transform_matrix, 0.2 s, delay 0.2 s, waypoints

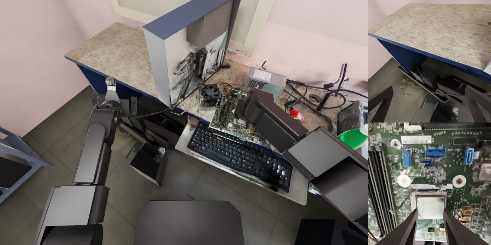R 567 -214 25, 13 0 -99, -38 -92 -5, 37. L 614 277 107, 86 10 -50, 2 -99 -16, 100. Base. Camera 217 25 609, 50 0 -87, 0 -100 0
right matrix: 0.916 -0.378 0.135 0.567 -0.382 -0.924 -0.001 -0.214 0.125 -0.051 -0.991 0.025; gripper: 0.037
left matrix: 0.513 0.015 0.858 0.614 -0.129 -0.987 0.095 0.277 0.848 -0.160 -0.505 0.107; gripper: 0.100
base: 0.000 0.000 0.000

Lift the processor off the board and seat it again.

right matrix: 0.912 -0.389 0.129 0.567 -0.391 -0.920 -0.011 -0.214 0.123 -0.040 -0.992 0.024; gripper: 0.031
left matrix: 0.513 0.015 0.858 0.614 -0.129 -0.987 0.095 0.277 0.849 -0.160 -0.504 0.108
base: 0.000 0.000 0.001
